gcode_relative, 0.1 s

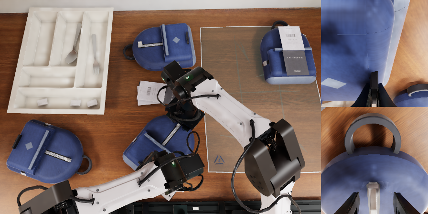R 283 17 81, -17 11 -98, -59 -80 1, 35. L 143 120 87, 25 35 -90, -81 59 0, 6. Camera 59 55 896, 32 3 -95, 5 -100 -2

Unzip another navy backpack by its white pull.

T1 G91 G1 X0.0 Y0.0 Z0.0 A0.0 B0.0 C0.0 S30.4
T2 G91 G1 X0.0 Y0.0 Z0.0 A0.0 B0.0 C0.0 S0.0
